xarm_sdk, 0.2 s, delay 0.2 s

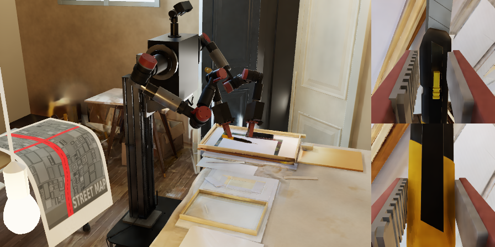R 366 -101 121, 40 -22 -89, 48 -78 41, 26. L 460 -44 117, -3 -48 -88, 48 -78 41, 17. Base. Head 0 58. Camera 797 -1902 853, -32 88 -34, 94 34 0
right.set_servo_cartesian([366.4, -101.1, 120.6, 155.4, -11.9, 37.2])
right.set_gripper_position(314)
left.set_servo_cartesian([459.8, -44.0, 116.8, 155.1, 14.8, 24.9])
left.set_gripper_position(207)
base.move(0.0, 0.0, 0.0)
head.move(0.0, 58.0)

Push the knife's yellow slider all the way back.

right.set_gripper_position(0)
left.set_servo_cartesian([462.4, -48.7, 113.1, 155.0, 14.8, 25.2])
left.set_gripper_position(0)
